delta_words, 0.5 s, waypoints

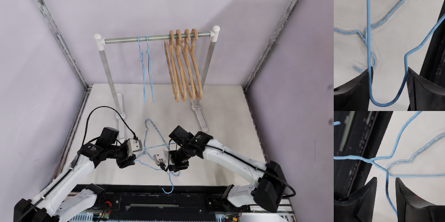R 41 804 244, -53 81 -24, -37 3 93, 27. L -154 827 297, 67 72 18, 27 -1 -96, 47. Camera 958, 1 82 57, 100 -1 0

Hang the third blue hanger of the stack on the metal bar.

R right 26 up 31 away 5 cw 2 open 1 L right 2 up 3 away 5 ccw 1 tipright 1 close 43
